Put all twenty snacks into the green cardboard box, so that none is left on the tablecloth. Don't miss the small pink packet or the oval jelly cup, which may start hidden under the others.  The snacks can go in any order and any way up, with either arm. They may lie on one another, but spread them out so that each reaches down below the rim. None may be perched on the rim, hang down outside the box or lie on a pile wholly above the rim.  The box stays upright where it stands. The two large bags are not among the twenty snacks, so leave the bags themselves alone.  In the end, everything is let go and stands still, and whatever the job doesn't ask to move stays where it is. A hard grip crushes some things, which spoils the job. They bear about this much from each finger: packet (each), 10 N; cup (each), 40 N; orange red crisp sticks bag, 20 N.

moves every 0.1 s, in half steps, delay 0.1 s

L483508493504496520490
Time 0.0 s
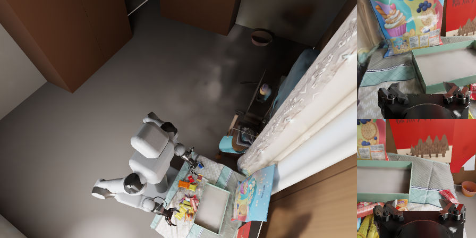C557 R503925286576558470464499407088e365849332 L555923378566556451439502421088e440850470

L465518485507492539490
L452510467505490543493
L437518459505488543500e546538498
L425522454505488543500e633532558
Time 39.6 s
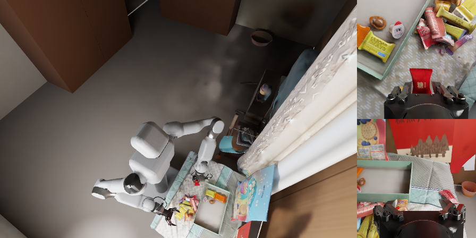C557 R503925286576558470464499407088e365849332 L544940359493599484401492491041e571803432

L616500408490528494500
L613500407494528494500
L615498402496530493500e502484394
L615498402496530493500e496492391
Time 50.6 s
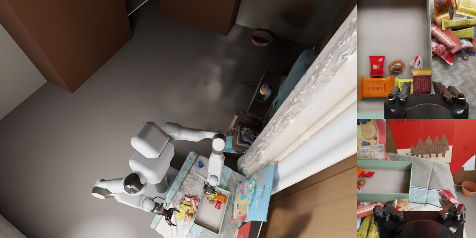C557 R503925286576558470464499407088e365849332 L564939336493599489409498541044e569788393

L533526384493500504500
L532550392490498503500e491596462
L519572438e494606485
L507580471
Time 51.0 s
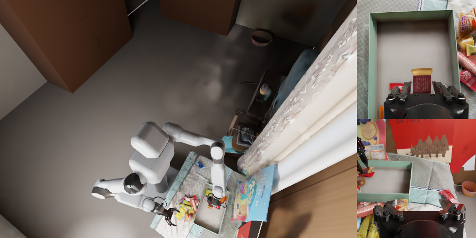C557 R503925286576558470464499407088e365849332 L571945314491598483409499541044e567800383

L498564492
L496546497e494554506
L501530502e500542516
L496522502
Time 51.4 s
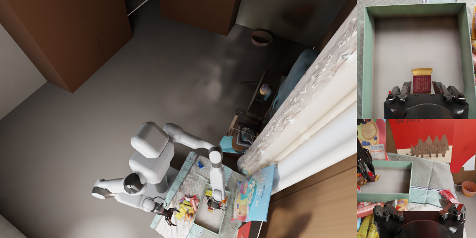C557 R503925286576558470464499407088e365849332 L571957312491598483409499541044e566813382

L498510501501500502514
L498506501501500502512
L497504499500500500509e501512511
L496504502e502512512
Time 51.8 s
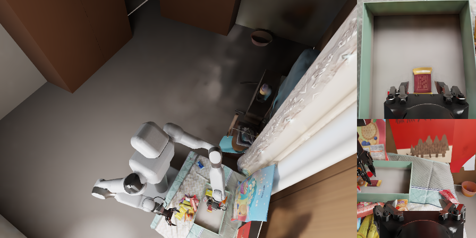C557 R503925286576558470464499407088e365849332 L572959312491598483409499541055e566816383

L495502503
L496502502
hold
hold
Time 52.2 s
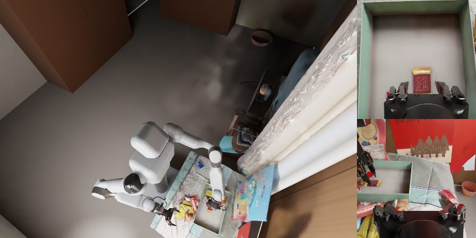C557 R503925286576558470464499407088e365849332 L571959312491598483409498541056e566817384

hold
L501484502
L501468502
L502434504498496501500
L501408506498494501500
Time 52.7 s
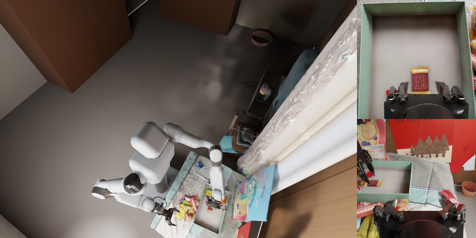C557 R503925286576558470464499407088e365849332 L570955313490598484408498540056e567814387

L494414548496482502505e530440593
L485430585495470503505e529450630
L471466620497464506500
L467484620497466506500
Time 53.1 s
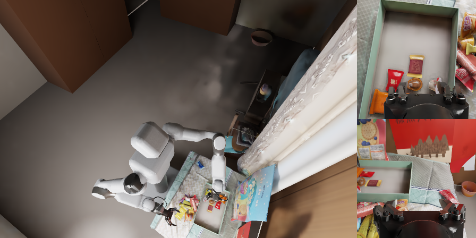C557 R503925286576558470464499407088e365849332 L570941326493598480403498524060e572804405

L466496627499468507500
L467500629502466508500e491474605
L467502629504466507500e484470593
L474498630507468505500
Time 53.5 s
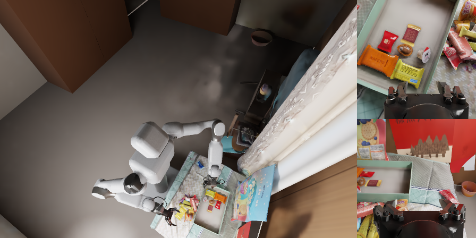C557 R503925286576558470464499407088e365849332 L565940351494597478400494499061e571801430

L474498630509466504500
L474498630511466503500
L473498631514466504500e466476580
L473498628515464503500e465474569
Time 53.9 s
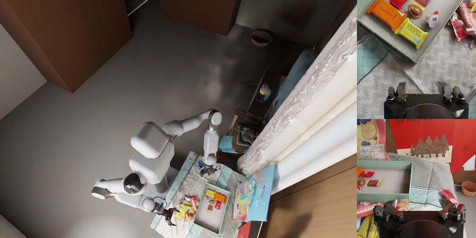C557 R503925286576558470464499407088e365849332 L561940378496599484404492473061e565798450

L479506625518464499500
L476518624518464499500
L480544590516470500500
L483566561513474500500
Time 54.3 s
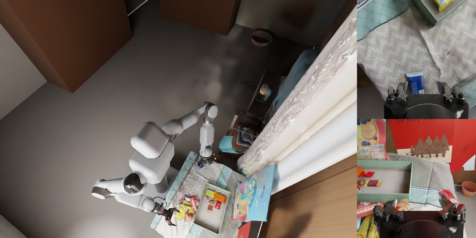C557 R503925286576558470464499407088e365849332 L557943402499600495414497449061e559796461

L494560531508488498500e526528459
L498546513e524520460
L502530504
L498522505
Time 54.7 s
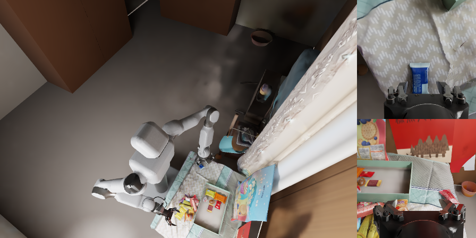C557 R503925286576558470464499407088e365849332 L555953408500600499418500442061e562801456

L499512503
L500504500
hold
hold
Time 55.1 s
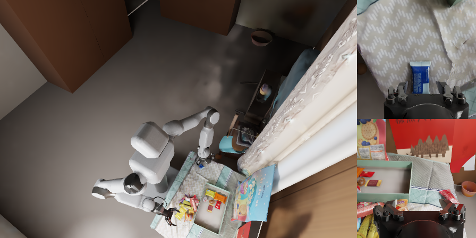C557 R503925286576558470464499407088e365849332 L555955408500600500419500442061e563802455

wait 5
L501506502
L502512504500498500500
L500510504
L499510503
L500512500
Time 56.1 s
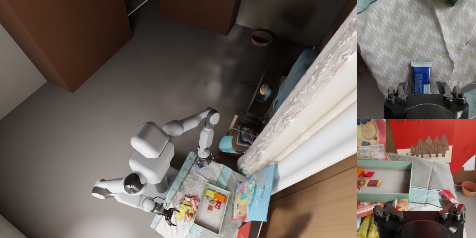C557 R503925286576558470464499407088e365849332 L556957409500600500419500441061e563803454

L500514500
L500516500
L498516501
L498514501
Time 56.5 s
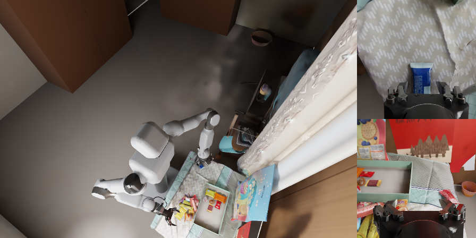C557 R503925286576558470464499407088e365849332 L556960409500600500419500441061e564805453

L498510501
L500506500
L500506500
L500506500
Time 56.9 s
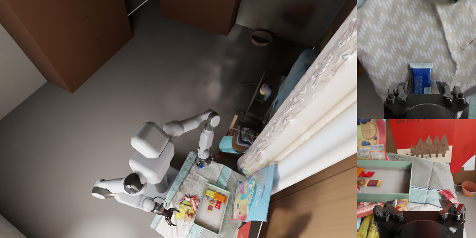C557 R503925286576558470464499407088e365849332 L556961409500600500419500441061e564807451

L498506501
L498506501
L500506500
L500506500
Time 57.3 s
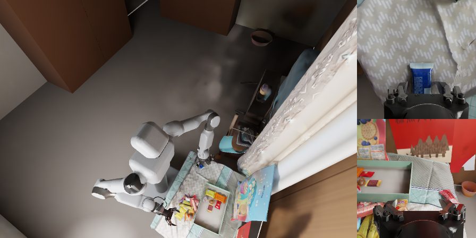C557 R503925286576558470464499407088e365849332 L556963409500600500419500441061e565807451

L500506500
L500500500
hold
L500498500
L500496500
hold
L501496502500500500495
L500496504501498502495
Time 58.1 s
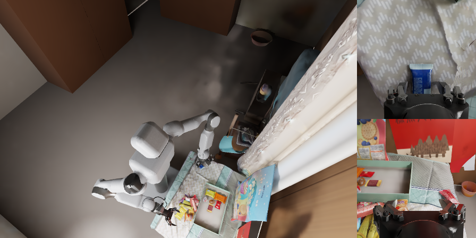C557 R503925286576558470464499407088e365849332 L556963408500600500419500441060e565807451

L499496503501500502495
L501498502500500500495
L503498501502500499495
L501500502502500499495
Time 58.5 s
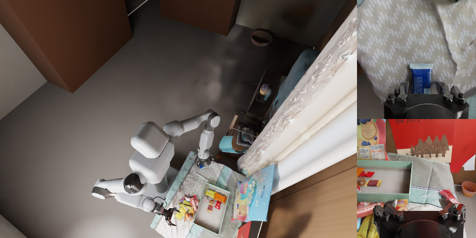C557 R503925286576558470464499407088e365849332 L556962409500600500419500441054e565807451

L498500501500500500495
L499500498500500500495
L500500500500500500495
L500500500500500500495
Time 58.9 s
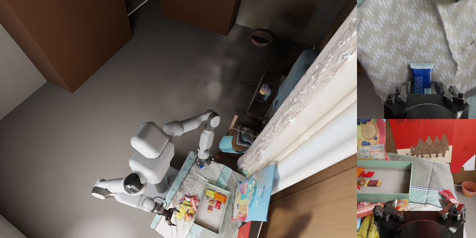C557 R503925286576558470464499407088e365849332 L556962409500600500419500441047e565807451

L500500500500500500495
hold
hold
hold
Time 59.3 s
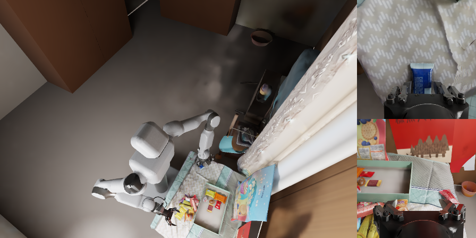C557 R503925286576558470464499407088e365849332 L556962409500600500419500441044e564806451

L500476500
L500454500
L502424495497502499500
L501402490496504500500
L512410455491514500500
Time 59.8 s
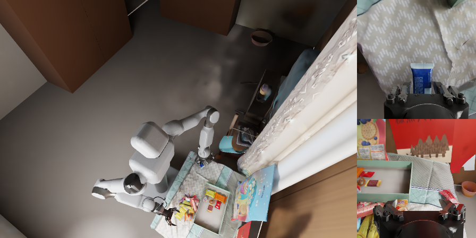C557 R503925286576558470464499407088e365849332 L555951409499600500419499442044e562800456

L521430421485524501500
L517462443491518500500
L512486480e507486487
hold
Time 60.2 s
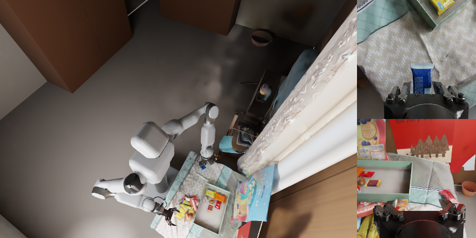C557 R503925286576558470464499407088e365849332 L558940398498600494413496451044e560793459

hold
hold
hold
L505500472492512502500
L512498446485524501500
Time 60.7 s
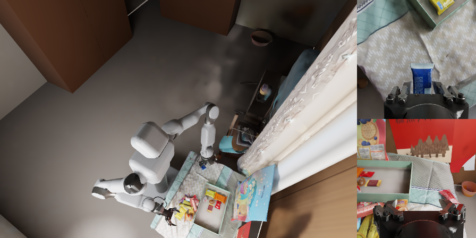C557 R503925286576558470464499407088e365849332 L558939397498600493412495453044e562792457

L530498413485528497500
L537498387485530497500e542494409
L538498373486532496500e542496393
L541500378490530494500
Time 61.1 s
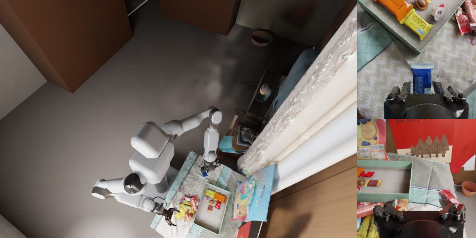C557 R503925286576558470464499407088e365849332 L562939378495598482404490473044e567792445

L539502374491528496500
L536502374491530496500
L538502373493530495500
L539502374494528494500
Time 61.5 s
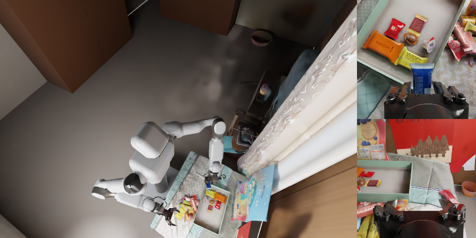C557 R503925286576558470464499407088e365849332 L568939353493597477400491495044e572793424

L541502373496528493500
L541502373499530494500
L540500372501530493500
L542500371502528492500
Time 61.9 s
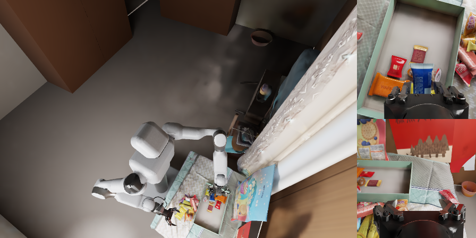C557 R503925286576558470464499407088e365849332 L575939328490597478402494517044e572797402

L543520377502528492500
L541538382503528494500
L531564427504520495500e462598425
L525580462502510495500e467606463
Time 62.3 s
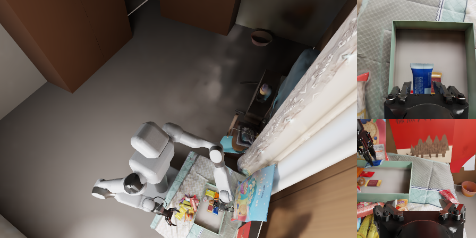C557 R503925286576558470464499407088e365849332 L581944304490598482408497538044e565806379

L509572491
L500550496
L504530498
L504522500e492534507
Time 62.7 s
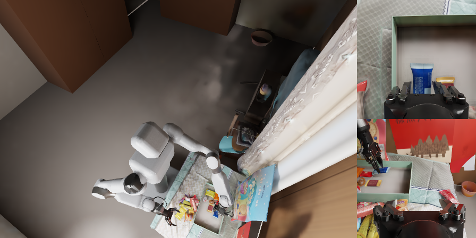C557 R503925286576558470464499407088e365849332 L582956301490598482408498540044e561820375

L501514502502500499512e497528511
L499506498500498500512
L503502501500500500509
L504502503
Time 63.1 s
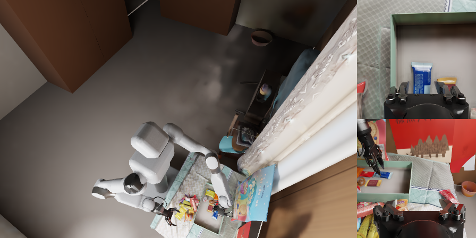C557 R503925286576558470464499407088e365849332 L582958301491598483409498541055e560824375

hold
hold
hold
hold
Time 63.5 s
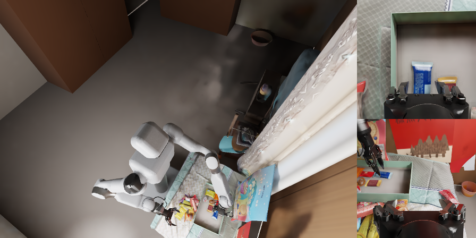C557 R503925286576558470464499407088e366849332 L583958301491598483409498541056e560824375

hold
R507508517509500520460 L500484500
R514516531515500540460 L500468500
R541504551517498541470 L506434506
R549514565517500541490e608546190 L507410512e539436552
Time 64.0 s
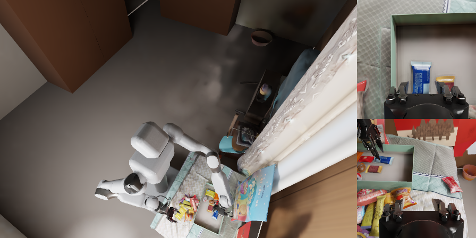C557 R504929290563574475463500407054e371855327 L582954302490598484409498541056e562821378

R544532581516492551500e676542178 L514412551e546432586
R533550596518492563500e740544228 L514428585
R521570589517490575500e767542292 L521460618
R515582578516488580500e777536353 L520480626
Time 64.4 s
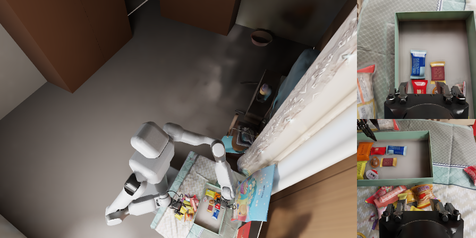C557 R514932305547587487462507408048e393864289 L586939314491598483409499540056e570808394

R510582552515488583500e766514391 L518492631
R510574531515490578500e748492416 L521490632
R513560507509492554500e676480444 L525488630
R514548488501496527500e603478467 L525490630
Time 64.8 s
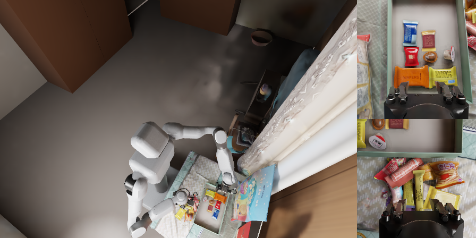C557 R515945317508600501465504406048e429869273 L591937340491598483409498541056e573801415

R506534486498500508500 L522490629e488486609
R496524497 L523490631e482492610
R502510499e521480480 L518492609
R500504500e527472470 L516492593
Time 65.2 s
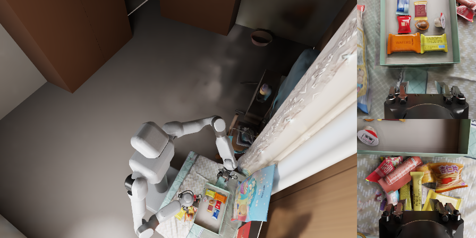C557 R517951316500600501466501406048e440866269 L596935366491598483409498541056e571798435

R501500493 L511494567
L509496550
Re523476479 L504496528
Re530468470 L504496520
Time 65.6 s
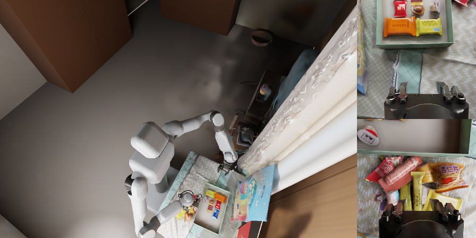C557 R517952316500600501466501406048e443862265 L598935379491598483409498541056e568796443

R502500492 L501498511
L500498504
hold
hold
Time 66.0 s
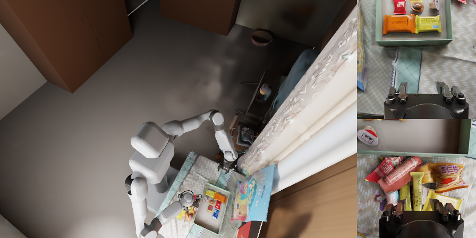C557 R517952315500600501466501406048e446860262 L598934381491598483409498541056e568796445

hold
hold
hold
hold
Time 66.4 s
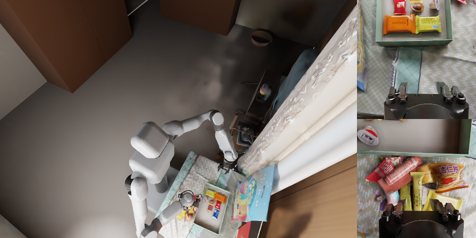C557 R517952315500600501466501406048e446859262 L598934381491598483409498541056e568795445

hold
hold
R503502501494500501495
R506506499488498504495
R511508503487496505495e556492504
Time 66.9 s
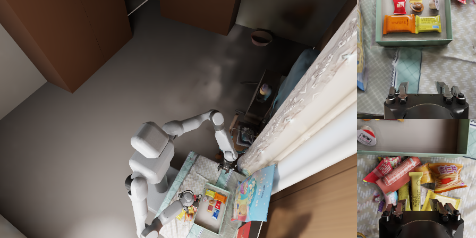C557 R517952315499600498466498406046e448859262 L598934381491598483409498541056e568795445

R512508498485498506495e564482500
R511508494490498503495
R504512498497498499495
R498512496500500500495e522478486
